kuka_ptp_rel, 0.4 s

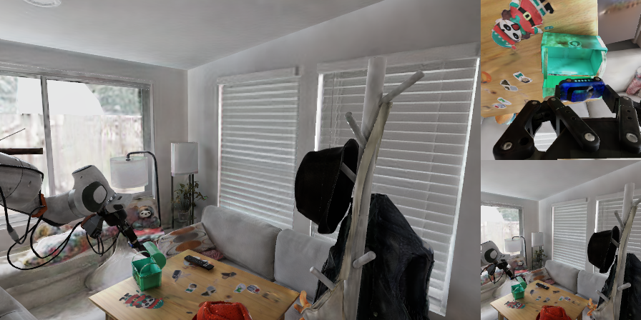R joints 10 -29 29 -143 -9 139 51, 415 276 177, 48 -4 -88, 11 99 2, 63. Camera -58 -730 650, 72 68 -14, 69 -72 3

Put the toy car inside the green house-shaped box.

PTP_REL {A1 -2.64, A2 1.84, A3 5.96, A4 -2.75, A5 -3.29, A6 4.38, A7 7.56}
GRIP(22.9)
